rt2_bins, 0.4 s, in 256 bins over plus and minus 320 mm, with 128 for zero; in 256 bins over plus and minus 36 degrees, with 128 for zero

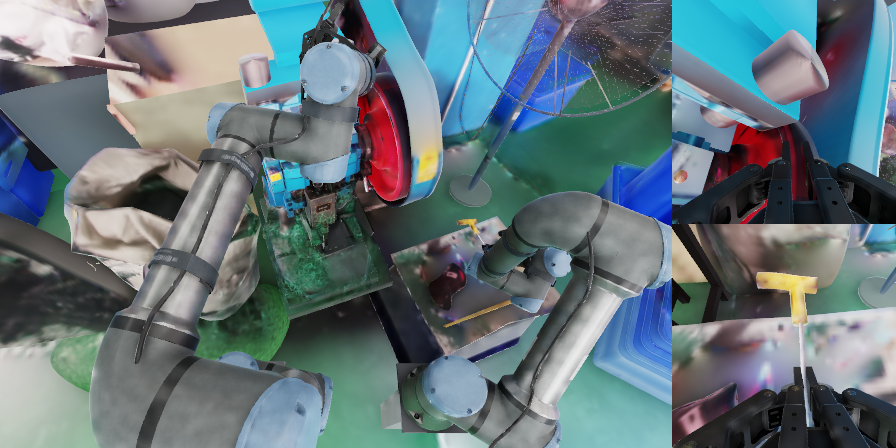R 503 -526 -53, 58 24 -78, 34 -94 -3, 5. L 549 -37 600, 80 -23 -56, 34 -59 73, 12. Camera -112 23 1055, 54 0 -84, 1 -100 1

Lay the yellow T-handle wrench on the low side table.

0 117 104 104 122 130 109 255 128 128 128 128 128 128 220
